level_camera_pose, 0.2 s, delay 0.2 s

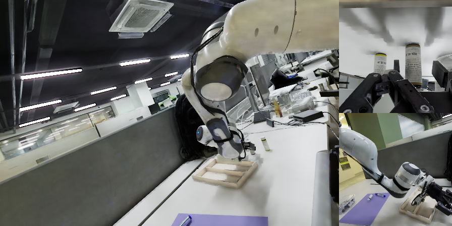R 311 387 900, 69 62 39, -51 3 86, 48. Camera 425, -2 5 100, 92 39 0
R578597475569562539449503586048

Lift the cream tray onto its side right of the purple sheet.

R575593473569562538449503586048
